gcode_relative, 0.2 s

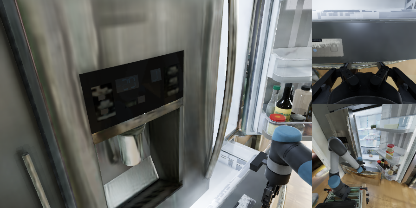R 406 -130 -58, -1 0 -100, 0 -100 0, 85. Camera 276 540 617, 66 -61 -43, -69 -72 -5

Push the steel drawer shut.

G91 G1 X11.6 Y0.3 Z0.0 A0.0 B0.0 C0.0 S85.0
